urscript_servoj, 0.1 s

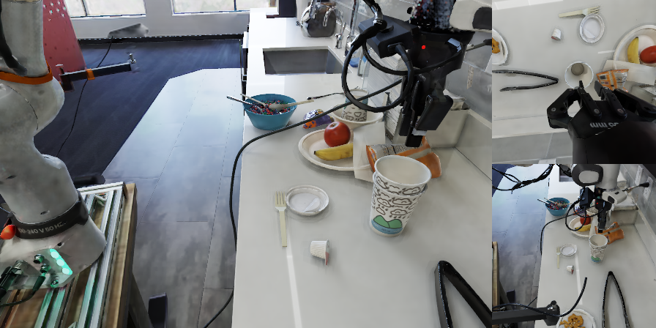R joints -13 22 -1 -87 1 110 6, 653 -163 197, 0 0 -100, 36 93 0, 35. Camera 292 -540 446, 17 82 -55, 97 -23 -4
servoj([-0.2280, 0.3838, -0.0223, -1.5166, 0.0138, 1.9116, 0.1083])
rq_move(153)

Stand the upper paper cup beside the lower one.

servoj([-0.2337, 0.3784, -0.0265, -1.5685, 0.0144, 1.9597, 0.0983])
